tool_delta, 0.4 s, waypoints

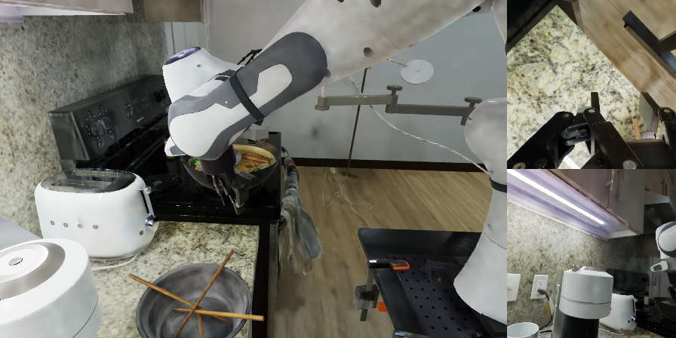R -46 368 618, 21 95 21, 66 2 -76, 44. Camera 491, 0 41 91, 100 0 0

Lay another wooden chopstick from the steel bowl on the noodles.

R426545532508500467501
